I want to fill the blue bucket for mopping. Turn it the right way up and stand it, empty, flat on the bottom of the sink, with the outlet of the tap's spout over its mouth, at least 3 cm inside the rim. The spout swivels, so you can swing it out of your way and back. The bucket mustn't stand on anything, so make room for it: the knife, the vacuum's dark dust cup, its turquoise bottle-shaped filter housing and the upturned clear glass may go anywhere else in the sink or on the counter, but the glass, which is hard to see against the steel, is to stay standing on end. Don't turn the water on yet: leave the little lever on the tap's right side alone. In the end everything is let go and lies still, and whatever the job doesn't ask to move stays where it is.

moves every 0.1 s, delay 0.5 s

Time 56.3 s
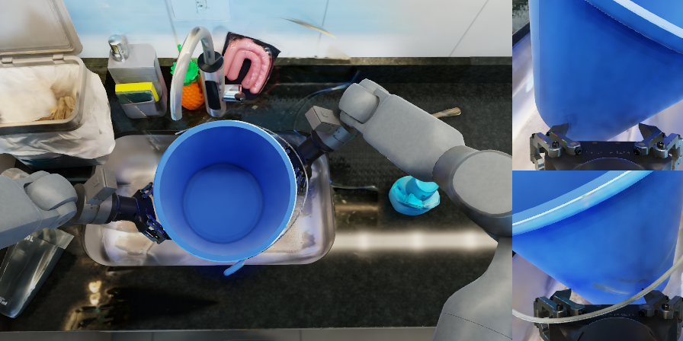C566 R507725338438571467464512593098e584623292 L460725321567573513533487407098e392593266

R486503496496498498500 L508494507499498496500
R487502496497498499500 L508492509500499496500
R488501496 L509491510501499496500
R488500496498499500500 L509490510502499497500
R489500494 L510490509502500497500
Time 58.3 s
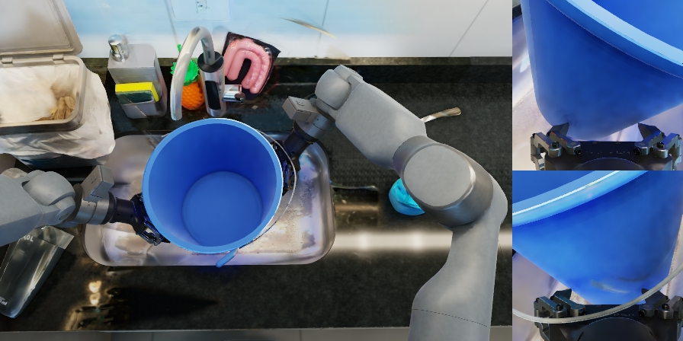C566 R504728338448574457460524589097e571629298 L458729318568573507537474411097e391597268

R491501496499500503500 L501499502501500500500
R493500498 L500499502
R495499500499500501500 L499499502501500500500
R497500502 L498500502
R499499503500500500500 L496501503
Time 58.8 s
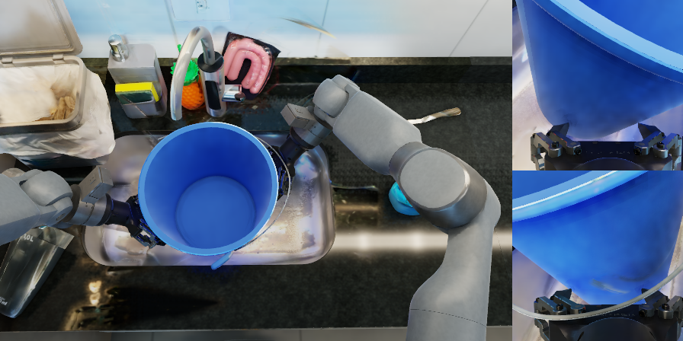C566 R500731337443570456459522589097e571633298 L454731317564577505538475411097e393595268

R501499505 L495501503500500501500
R502498505 L494499502
R503497506 L494497502
R504495505 L493495502
R505493505 L492494501
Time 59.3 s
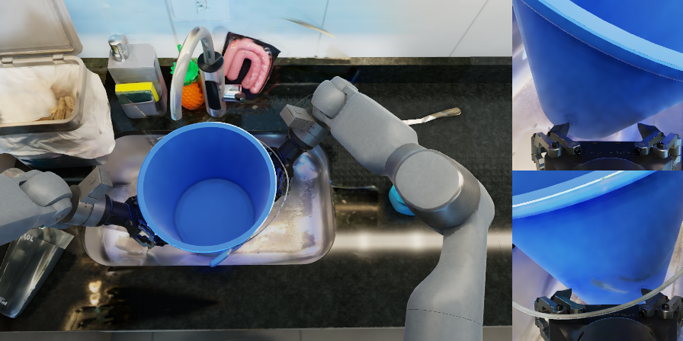C566 R499732337443569456459523588096e570634298 L453731317563577505538475411096e393595268

R504495504e507500499 L494496501
R503497504 L496499500
R502500502 L497501499
R502501501 L497501500
R502501502500501500514 L497501500
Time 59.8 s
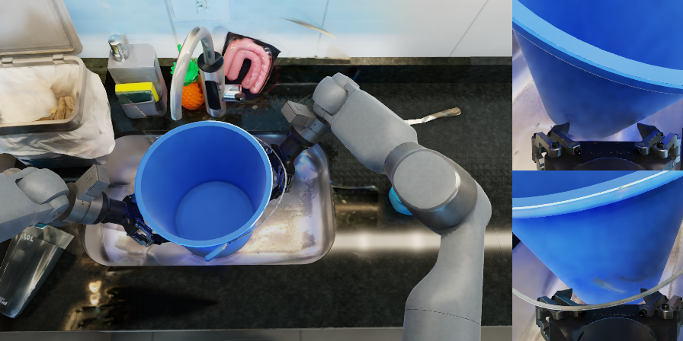C566 R500731338443569455458523588095e570635298 L452730317563577505538475411096e393594268

R502501502 L497501500
R502500502501501500496 L498501500
R501500501501500500494 L499500501
R501499500500500500495
L499500501501500500514
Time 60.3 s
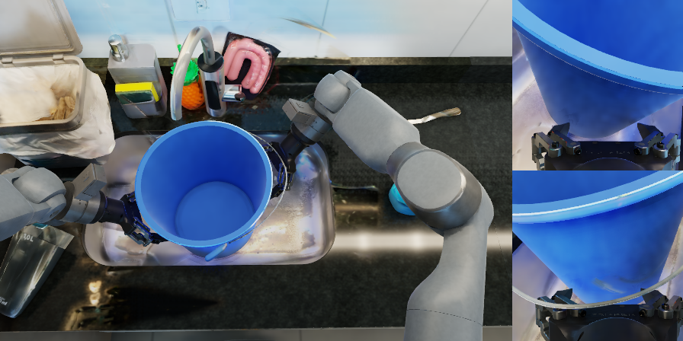C566 R500730339443569456458522588096e571635298 L451729317563577505538475411096e393593267

hold
L500500500500500500496
L501500499500500500494
L501500500500500500495
hold
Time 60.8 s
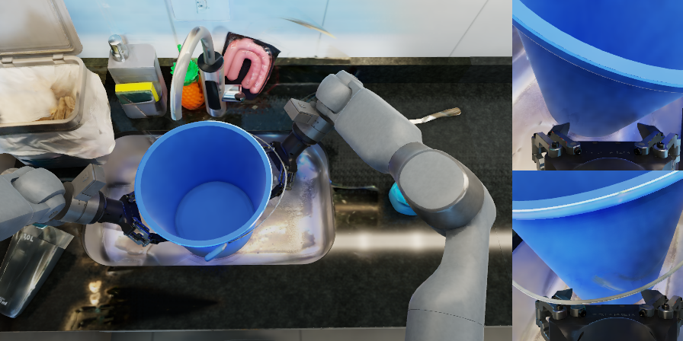C566 R501730339442569456459522589095e571635298 L451729317563578505538475411096e392593267

hold
hold
R509495500501500500500 L496492498
R518490499502501500500 L491484495501500501500
R524487500503502500505 L489480493502500501505
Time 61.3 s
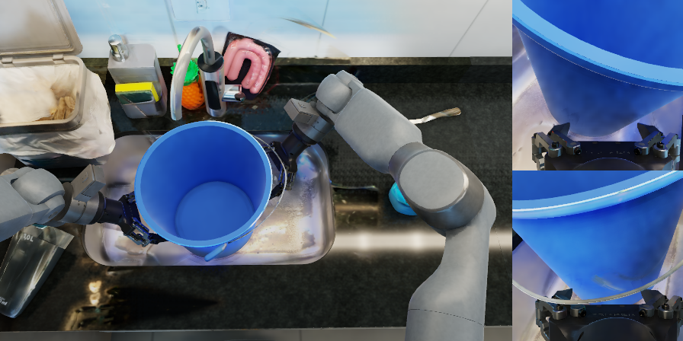C566 R501730339442569456459522589095e572634298 L451729317563578506538476411095e392593266

R523486499503501500505 L490480491502500501505
R524483497503501500506 L489477490502500501506
R526479497504502500500 L488473490502500501500
R528471496506504500500 L488468489503500502500
R527465494507504500500 L488465488504500502500
R526458492508504501500 L489461487505501502500
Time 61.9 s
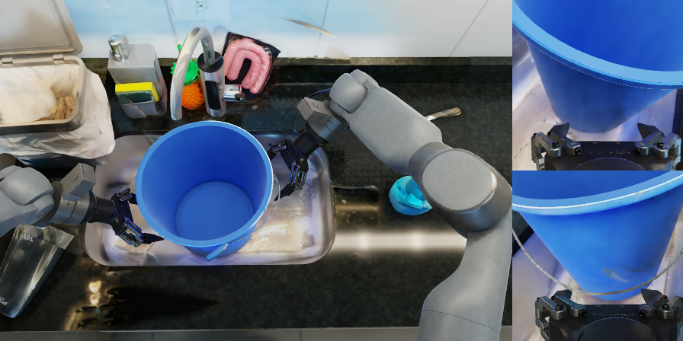C566 R508726339441570460461520590097e579629295 L447723316562578507538478410098e391588261

R524456491508504501500 L488459487506500503500
R524455491509505500500 L488458487506500503500
R524455491509505500500 L488458486505501503500
R522458491508504501500 L488462487505500503500
R521462492507504501500 L489465489505500503500
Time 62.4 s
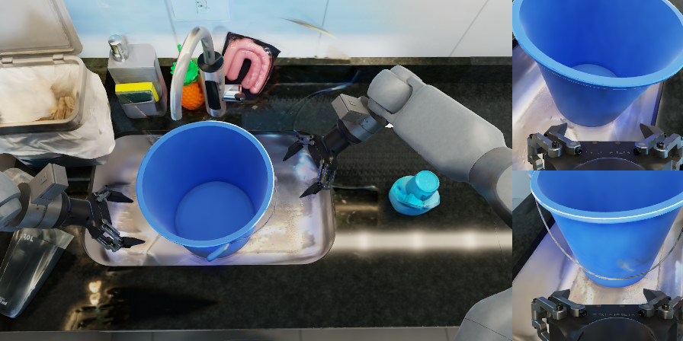C566 R522712338439574471468510594101e595615284 L441708311559580512539485409102e391577245

R511479495504502500500 L495481492
R503493498 L499494497
R500501498 L501501498
hold
hold
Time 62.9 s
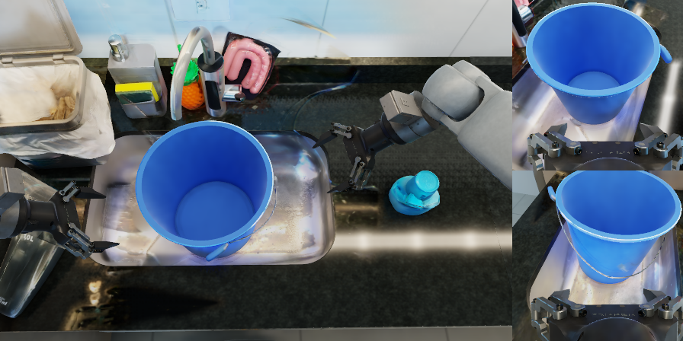C566 R534691334437577488477496597101e611603266 L434687306555581520539496408102e394567224

hold
hold
hold
hold
hold
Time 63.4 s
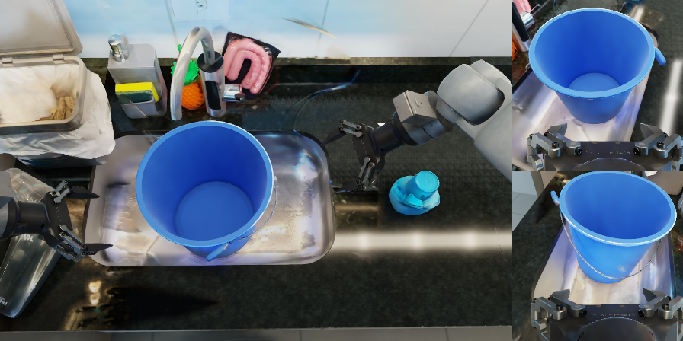C566 R536687333437577490478494597101e614601260 L433684305555581521539498408102e396565219

hold
hold
hold
hold
hold
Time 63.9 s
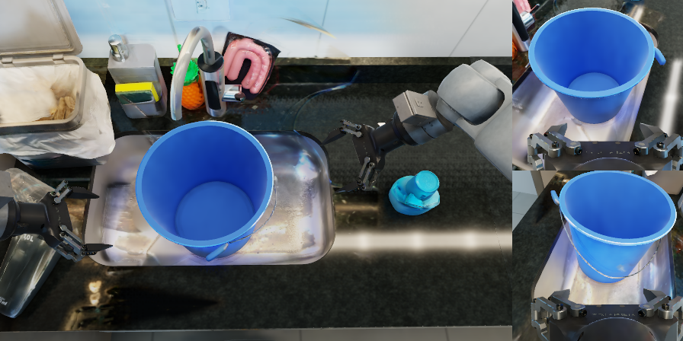C566 R536687333437577490478494597101e614601260 L433684305555581521539498408102e396565219

hold
hold
hold
hold
hold
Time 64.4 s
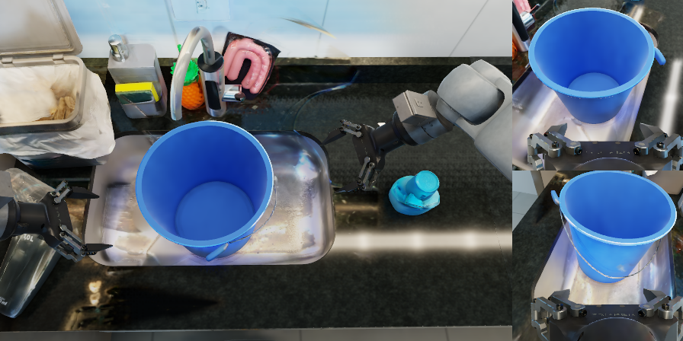C566 R536687333437577490478494597101e614601260 L433684305555581521539498408102e396565219

done
